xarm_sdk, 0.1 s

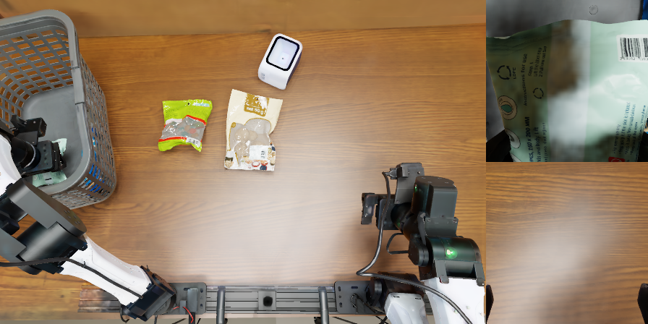R 206 -259 143, 56 1 -83, 1 -100 0, 99. L 306 535 103, 10 7 -99, 20 -98 -5, 67. Camera 33 34 904, 33 3 -95, -1 -100 -3
right.set_servo_cartesian([205.9, -258.7, 143.4, -179.8, -34.3, 0.2])
right.set_gripper_position(823)
left.set_servo_cartesian([306.3, 534.9, 103.3, -177.3, -6.3, 11.0])
left.set_gripper_position(556)

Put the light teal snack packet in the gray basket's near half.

right.set_gripper_position(822)
left.set_servo_cartesian([295.0, 530.6, 54.7, -178.6, -2.7, 10.7])
left.set_gripper_position(527)
